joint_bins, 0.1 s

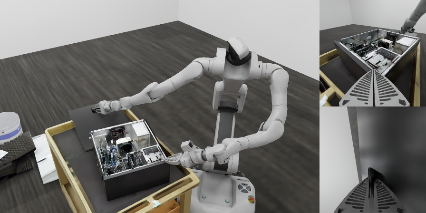R joints -15 -53 157 -40 21 2 5, -143 -993 85, -40 -78 -49, 40 33 -85, 11. L joints 10 8 61 -80 -15 25 -51, 394 -322 197, -17 -85 -50, -98 19 0, 0. Base. Head -53 44. Camera 1517 -111 1347, -81 -18 -56, -22 98 0

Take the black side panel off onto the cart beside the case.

127 128 129 130 128 129 128 0 128 128 128 128 128 128 128 0 128 128 128 128 128
